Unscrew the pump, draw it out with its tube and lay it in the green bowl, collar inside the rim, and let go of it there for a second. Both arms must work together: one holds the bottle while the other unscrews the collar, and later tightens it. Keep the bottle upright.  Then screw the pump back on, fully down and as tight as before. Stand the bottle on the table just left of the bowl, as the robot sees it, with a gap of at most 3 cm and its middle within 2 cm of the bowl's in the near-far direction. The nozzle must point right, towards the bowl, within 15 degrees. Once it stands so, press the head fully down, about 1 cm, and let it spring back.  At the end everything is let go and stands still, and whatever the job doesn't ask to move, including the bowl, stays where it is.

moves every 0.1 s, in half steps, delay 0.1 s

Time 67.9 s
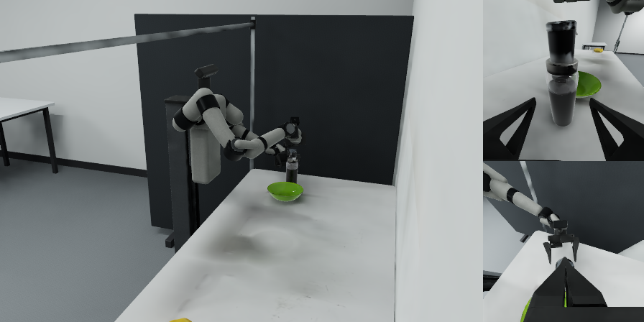C520 R566657766497553585600500504000e496632670 L565690775512510401401500488089e479650841

R500510500 L499494520
R500510500 L497496516
R498510501 L497498516
R498510501 L497496516
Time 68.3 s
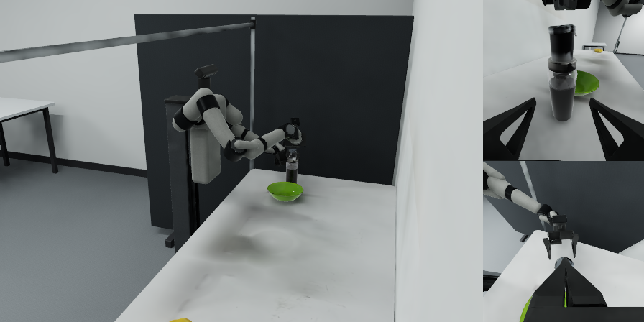C520 R566658766497553585600500504000e496632670 L565690777512510401401500488089e478649841

R498508501 L498496513
R500506500 L498496507e490506497
R500506500 Le492506494
R500506500
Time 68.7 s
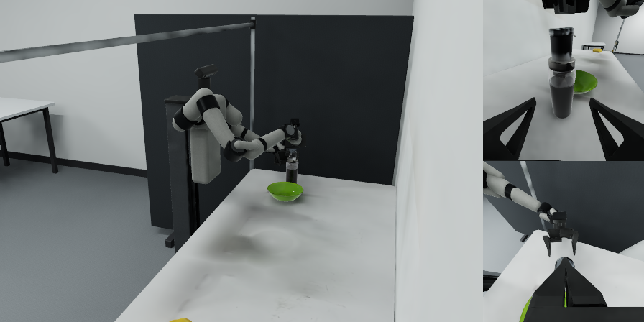C520 R566658766497553585600500504000e496632670 L564689779511510401401500488089e477649842

R500506500
hold
hold
hold
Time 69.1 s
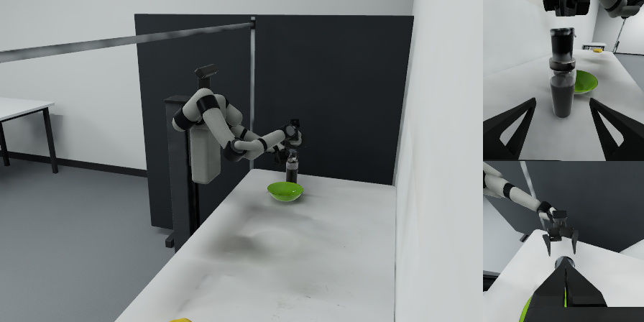C520 R566659766497553585600500504000e496633670 L564689780512510401401500488089e477650841

hold
hold
R502508499
R504518501499500498500
R501528497
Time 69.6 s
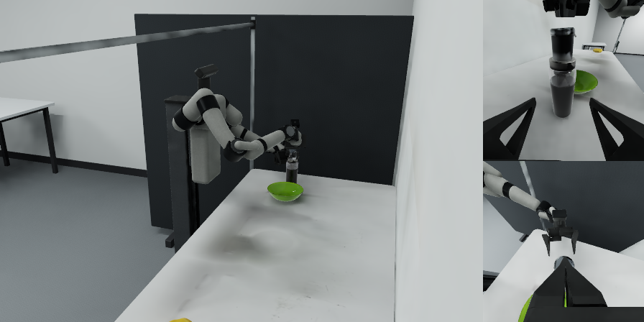C520 R567660766497553585600499504000e496633671 L564689780512510401401500488089e477650841

R496530495
R496528495
R497534491
R497534491
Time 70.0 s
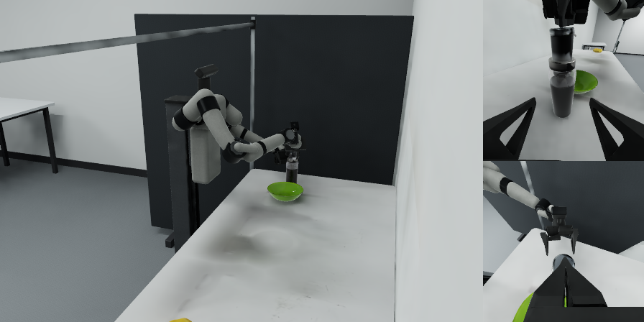C520 R567663767498552586600496505000e495635671 L564689780512510401401500488089e477650841

R496536489496502506500
R492536488496502506500
R492540488496502506500
R493542486496502506500
